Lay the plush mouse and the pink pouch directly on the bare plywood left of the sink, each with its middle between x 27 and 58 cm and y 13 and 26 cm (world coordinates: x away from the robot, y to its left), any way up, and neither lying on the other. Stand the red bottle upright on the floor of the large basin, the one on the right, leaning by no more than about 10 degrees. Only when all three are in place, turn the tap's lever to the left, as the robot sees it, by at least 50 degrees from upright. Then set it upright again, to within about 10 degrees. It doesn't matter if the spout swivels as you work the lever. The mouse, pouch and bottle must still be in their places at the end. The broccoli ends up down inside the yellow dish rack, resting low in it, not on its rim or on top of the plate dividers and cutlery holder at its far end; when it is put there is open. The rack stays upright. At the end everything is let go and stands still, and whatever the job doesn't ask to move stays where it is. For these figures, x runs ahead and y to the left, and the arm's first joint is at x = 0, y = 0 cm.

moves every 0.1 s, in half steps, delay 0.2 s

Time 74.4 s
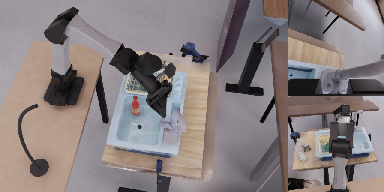C555 R517750406567558454488447416008

R500490487563504482500
R500490487563504482500
R499492490563504482500
R499494492562504482500
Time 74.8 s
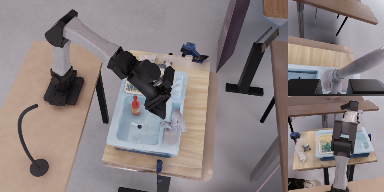C555 R516749404570565470484473405008

R500494494546504487500
R500496494532502490500
R501496496521502493500
R501496496517502495500
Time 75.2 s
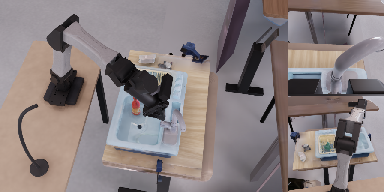C555 R516749402573566483481496402008

R501496496513502496522
R501496497513502496522
R503494495511502494513
R502486493508502493500
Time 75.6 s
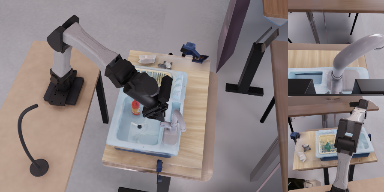C555 R516750403573567486481500402025

R501482489506502494500
R503482489503502495500
R504486492
R503492497
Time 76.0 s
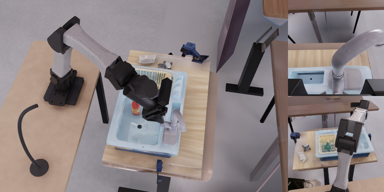C555 R516750403574567488480504402030

hold
hold
hold
hold
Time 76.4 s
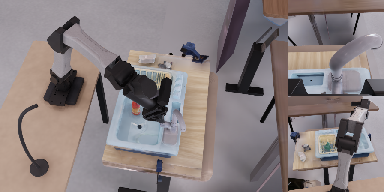C555 R516749402575565488480505402030

R487486500498500501510
R475470502498500501510
R463454503497500499516
R459432505496500495511
R458412507491498492518
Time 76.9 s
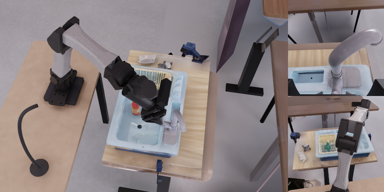C555 R513750402572569490479507402046

R460398506488496489511
R463400508488496487514
R463412508488496489508
R475436508491496492505
